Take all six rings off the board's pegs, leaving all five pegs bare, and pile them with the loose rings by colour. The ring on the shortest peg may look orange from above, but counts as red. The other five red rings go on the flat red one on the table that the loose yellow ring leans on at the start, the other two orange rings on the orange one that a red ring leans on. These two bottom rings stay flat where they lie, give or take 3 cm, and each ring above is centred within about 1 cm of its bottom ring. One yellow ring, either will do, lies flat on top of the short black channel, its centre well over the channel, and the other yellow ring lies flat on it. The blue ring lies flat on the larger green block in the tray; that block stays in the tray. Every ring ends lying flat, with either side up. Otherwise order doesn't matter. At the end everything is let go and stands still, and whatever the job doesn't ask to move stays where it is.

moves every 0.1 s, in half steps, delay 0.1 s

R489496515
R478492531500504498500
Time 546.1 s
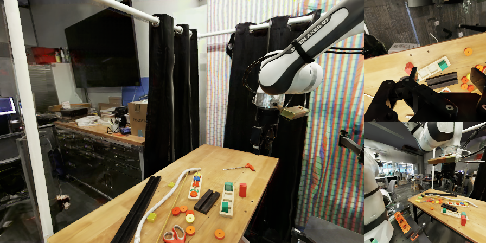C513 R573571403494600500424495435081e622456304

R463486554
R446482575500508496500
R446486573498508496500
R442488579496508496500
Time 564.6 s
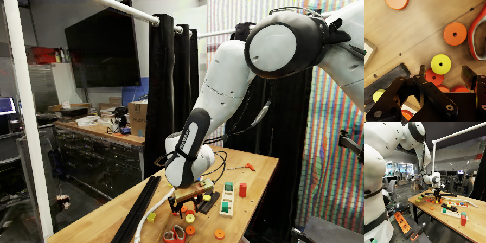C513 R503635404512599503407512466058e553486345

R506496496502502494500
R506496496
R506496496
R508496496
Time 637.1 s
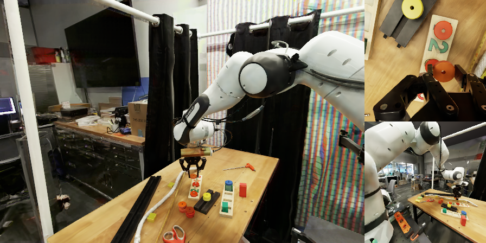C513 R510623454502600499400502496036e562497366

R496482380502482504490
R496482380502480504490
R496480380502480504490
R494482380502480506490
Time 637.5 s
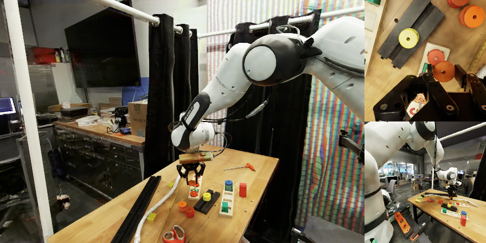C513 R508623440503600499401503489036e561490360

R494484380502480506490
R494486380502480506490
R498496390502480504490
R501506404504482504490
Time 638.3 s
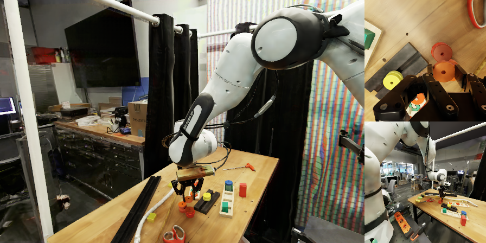C513 R503627415503600499403502476036e560483351

R507504472502492504490
R505506480504492504490
R505510482504492506490
R503514484504492506490
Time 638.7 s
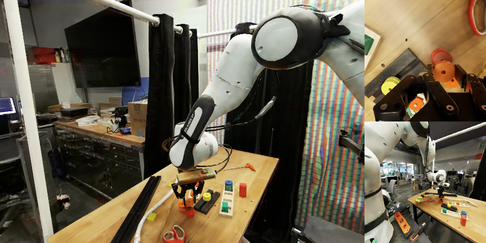C513 R504629413503600499403502475036e560483351

R503518484502494506490
R503518484502494504490
R501512486502494504490
R499506488502494506490
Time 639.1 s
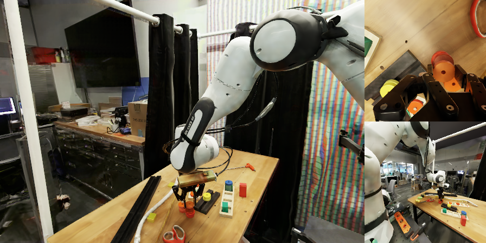C513 R504631412503600499403502474036e559484351

R499502490502494506490
R499500490502494506490
R499500490502494506490
R501500490502496504490
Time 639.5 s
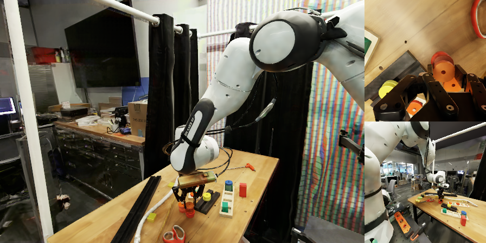C513 R504631412502600499404502473036e559484351

R503498490
R504496494
R502494496
R502492498
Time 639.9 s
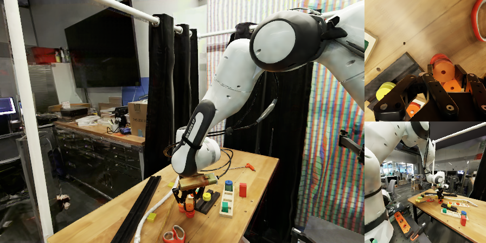C513 R504632411501600500404501472036e559484352

R502490498
R500492498
R500494496
hold
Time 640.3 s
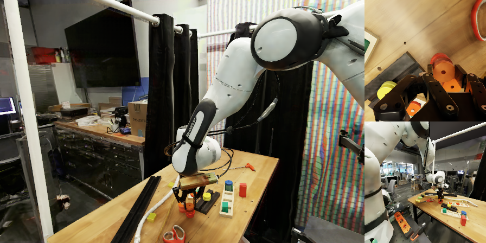C513 R504631411501600500404501472036e560484351

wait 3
R498508502
R496516502
R496516502
R496518502
R496518504
R496518504
R496518506500500500522
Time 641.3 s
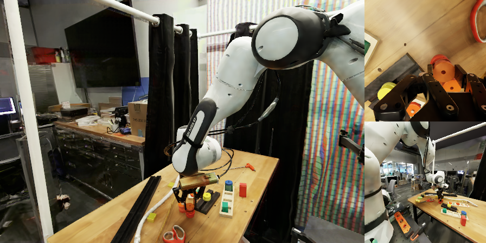C513 R504631410501600500404501472036e560483351

R496516506500500500522
R496514506500500500522
R494510508500500502513
R495488510502502502505
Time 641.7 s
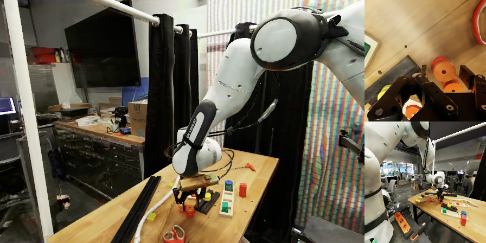C513 R505633410501600499404501472056e560484351

R502464508
R508460534500506500500
R513458561500512500500
R518462575498514498500
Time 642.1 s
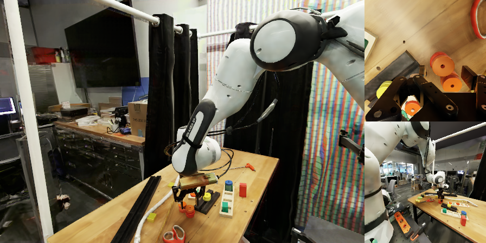C513 R504631413499600501404500473058e560484352

R523470585498516498506
R525480587496516496506
R523492585496514496500
R521500587496514496500
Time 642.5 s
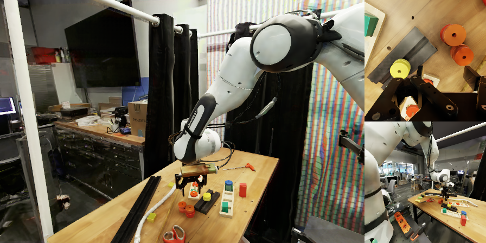C513 R507627426498600501402499481064e562485356

R521504589496516496500
R519504589496516496500
R519504591496516496506
R519502593496516496506
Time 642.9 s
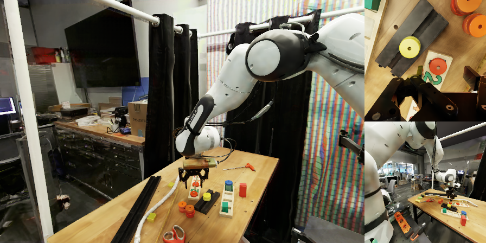C513 R510627439498600501401498490065e563490361

R517502591496516496505
R514514581498514496500
R510524567498514494500
R507530552496512494500
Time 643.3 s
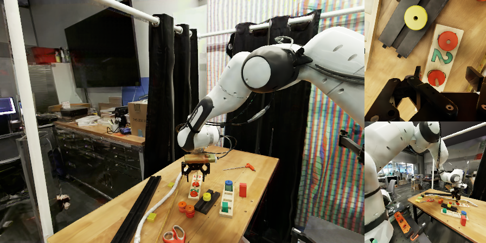C513 R513628452498600501400498496070e563496367

R506528542496512494500
R502520532498510496500
R503516522498508496500
R501512512498506496500
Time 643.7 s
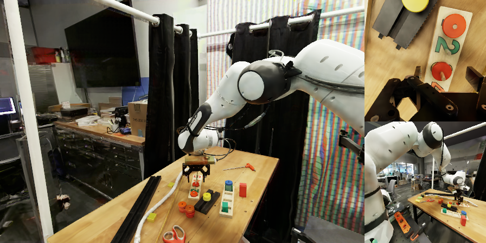C513 R514633458498600501400498500070e563502371

R502510506498506494500
R502510504498506494500
R502512502498504496500
R502512502498504496500
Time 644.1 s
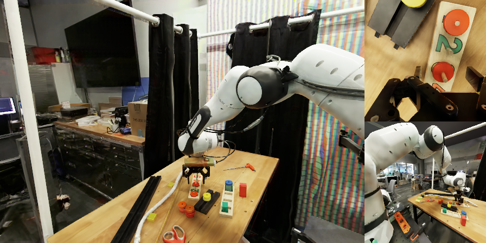C513 R514636459498600501400498501070e562505372

R502506502498504496500
R502500504
R502496504
R502492504
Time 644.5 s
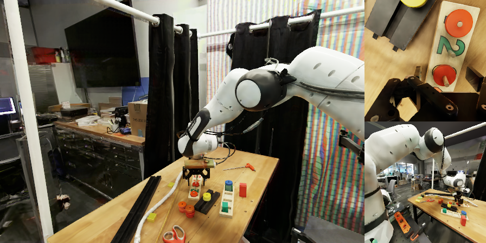C513 R514638459499600500400499501070e562506372

R502492504
R502492502
R504496500
R504498500
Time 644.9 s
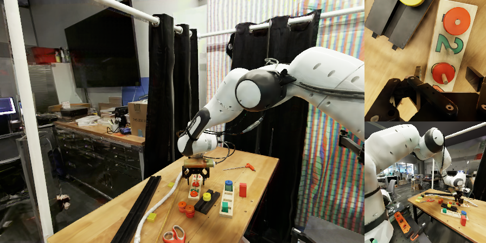C513 R514637459499600500400499502070e562507372

hold
hold
hold
R498502502
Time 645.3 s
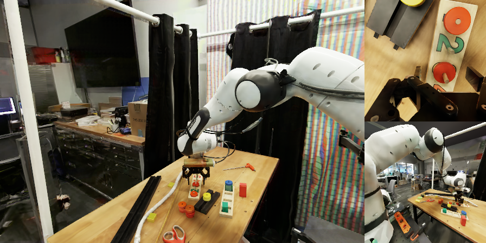C513 R514637459500600500400500503070e561507372

R496504508
R498504508
R500502508
R500502504500500500460
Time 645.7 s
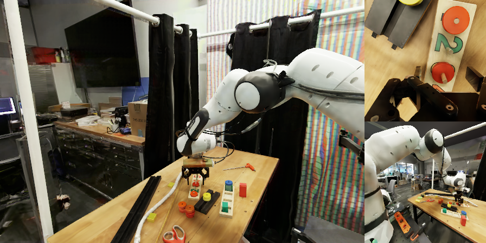C513 R513638460500600500400500503070e561507372

R500500504500500500460
R500500502500500500460
R502500502500500500463
R502500502500500500472
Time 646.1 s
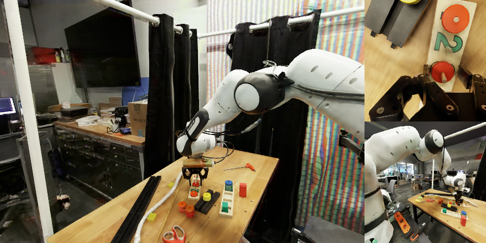C513 R513638460500600500400500503043e561508372

R502500502500500500482
R502502500500500500484
R502500500500500500484
R513486491500500500484
R523470481
R521452481
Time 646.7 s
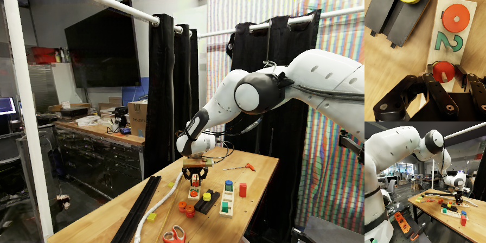C513 R513638460500600500400500503036e561508372

R519436479
R506420466
R497412450498496500490
R488428421
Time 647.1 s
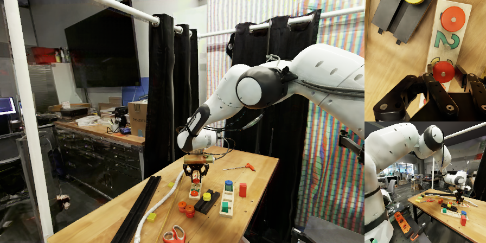C513 R514632460500600500400500503036e562504371

R483448399498494498490
R484468389498494498490
R488480383500494500490
R494484386502494500490
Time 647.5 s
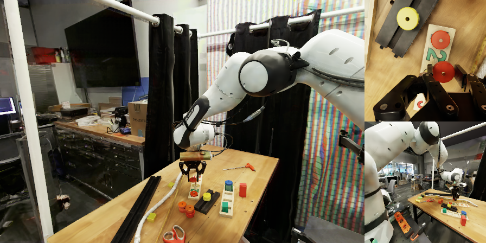C513 R509626450501600498400501500036e561496365

R498484386504494502490
R505482412504496502490
R503480412504496502490
R501478408504494502490
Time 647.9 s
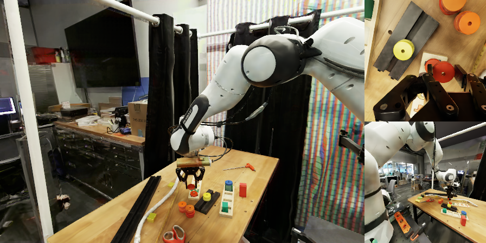C513 R507626436502600498400502498036e560490359

R498480396504494504490
R499480414504496504490
R499484416504496504490
R500486422504496504490
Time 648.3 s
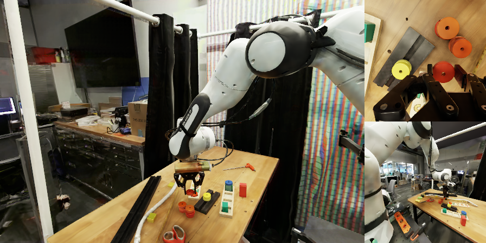C513 R505626425502600498400502496036e560486354

R502488424504496504490
R502488430504496504490
R501486438504496504490
R503484452504496504490
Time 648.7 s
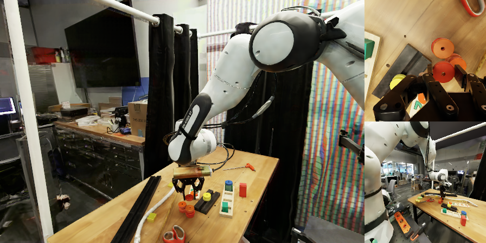C513 R504627417503600498400502494036e559484351

R504490462504498504490
R506496470504498506490
R505502474504498506490
R505504476504498506490
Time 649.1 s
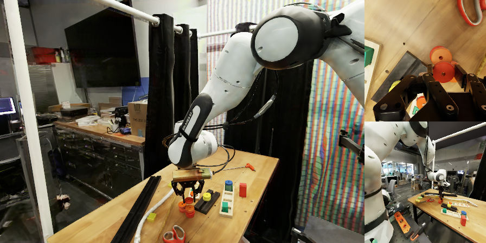C513 R504627414503600499400502493036e559483350

R503506476
R501510478
R501506482
R501504484
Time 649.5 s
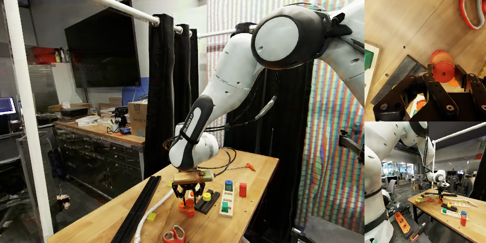C513 R504629412502600499400502493036e559483349

R499502488
R499500488
R499500488
R499500488
R501500488
